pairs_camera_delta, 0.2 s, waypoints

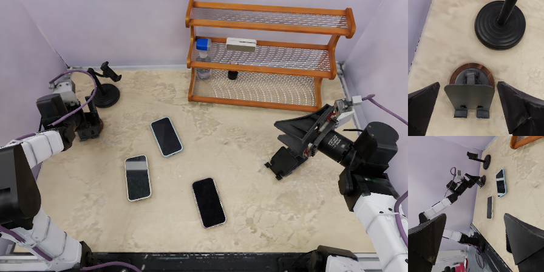R 195 -15 628, -69 -56 46, 33 33 88, 92. L -422 -63 882, -18 -42 89, 97 -21 10, 92. Camera 802, -2 -48 -88

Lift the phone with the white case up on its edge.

R: position x=-65 y=+48 z=+17 rotation rx=-4.6 ry=-11.8 rz=-5.9 | L: position x=+11 y=+20 z=-38 rotation rx=-2.1 ry=+0.6 rz=-0.3
